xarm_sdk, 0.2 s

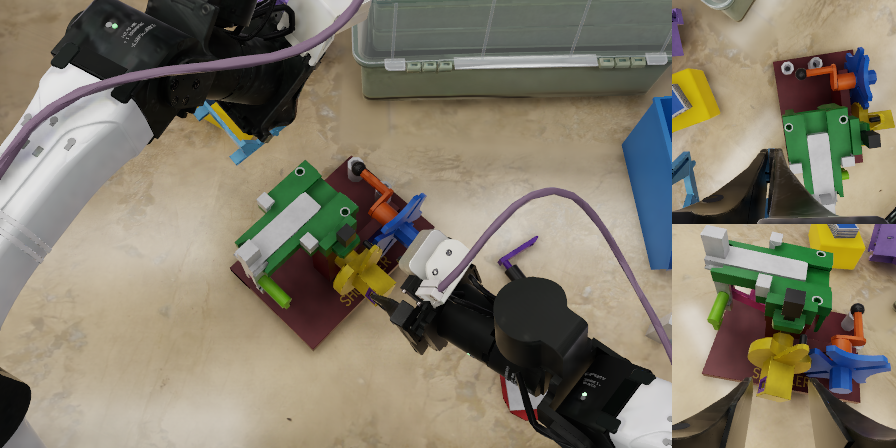R 228 -48 130, 59 75 -29, 80 -58 12, 45. L 373 58 236, 40 -47 -79, -78 -63 -2, 6. Camera 1 1 849, 38 1 -93, 0 -100 -1
right.set_servo_cartesian([227.5, -48.2, 129.5, 156.9, -71.8, 76.2])
right.set_gripper_position(424)
left.set_servo_cartesian([372.7, 58.2, 236.4, -178.7, -38.1, -51.8])
left.set_gripper_position(54)

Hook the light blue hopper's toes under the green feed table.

right.set_servo_cartesian([217.7, -55.5, 124.9, 182.3, -74.3, 54.4])
right.set_gripper_position(431)
left.set_servo_cartesian([368.1, -17.1, 236.5, -179.3, -44.9, -48.5])
left.set_gripper_position(0)
